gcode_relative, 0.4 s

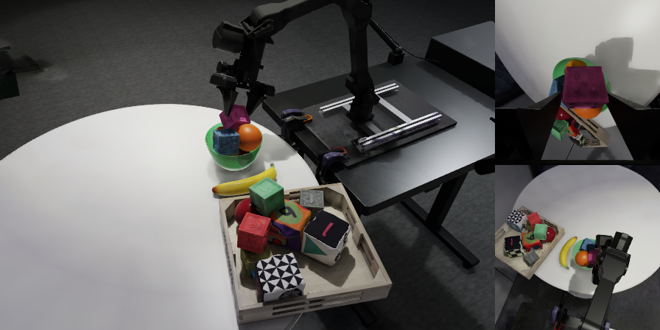R 434 -12 126, 43 29 -85, -87 -13 -48, 66. Camera 822 775 741, -35 -65 -67, -88 47 0

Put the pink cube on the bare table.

G91 G1 X0.0 Y-0.2 Z-0.7 A0.0 B0.0 C-0.3 S47.3
